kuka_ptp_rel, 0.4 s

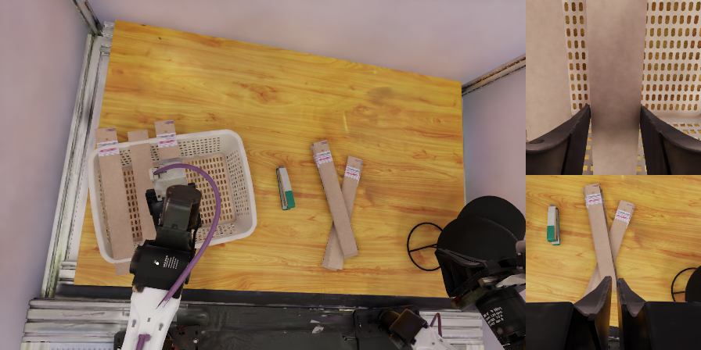R joints 39 65 96 -74 28 23, 225 -213 363, 80 4 -60, 7 -100 1, 4. L joints -13 82 58 -36 -12 -19, 321 258 115, 52 10 -85, 17 -99 -1, 43. Camera 302 198 827, 13 -19 -97, -2 -98 19

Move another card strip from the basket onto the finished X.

R: GRIP(4.3)
L: PTP_REL {A1 -7.68, A2 -2.80, A3 5.10, A4 -9.58, A5 -3.69, A6 -6.85}
L: GRIP(0.1)
